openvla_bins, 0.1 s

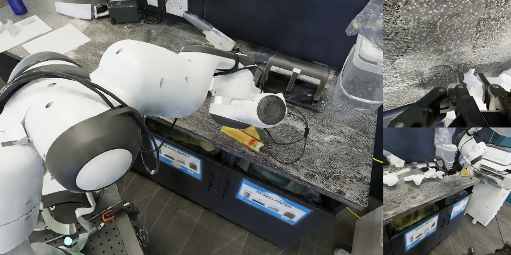R 190 -58 893, 3 -6 100, -87 -49 0, 20. Camera 758, 0 -59 -81

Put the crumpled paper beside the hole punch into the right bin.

128 128 128 128 128 128 1
